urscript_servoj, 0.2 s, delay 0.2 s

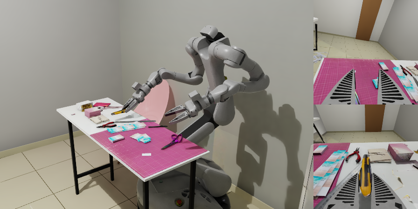R joints -99 -19 18 -135 13 -52 22, 489 -287 64, 79 22 -58, 26 -97 -1, 35. L joints 134 -11 -19 -165 -22 39 -16, 367 240 187, 91 -14 -39, -3 -96 28, 65. Camera 982 1679 841, -33 -88 -34, -94 35 0
servoj([-1.7363, -0.3231, 0.3136, -2.3642, 0.2213, -0.9132, 0.3916]) # right
rq_move(181) # right
servoj([2.3305, -0.1839, -0.3267, -2.8739, -0.3820, 0.6729, -0.2798]) # left
rq_move(117) # left

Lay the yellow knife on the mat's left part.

servoj([-1.6625, -0.5126, 0.2613, -2.2687, 0.2501, -0.8210, 0.5966]) # right
rq_move(255) # right
servoj([2.0891, 0.1280, -0.4881, -2.7420, -0.4552, 0.8284, -0.4544]) # left
rq_move(144) # left
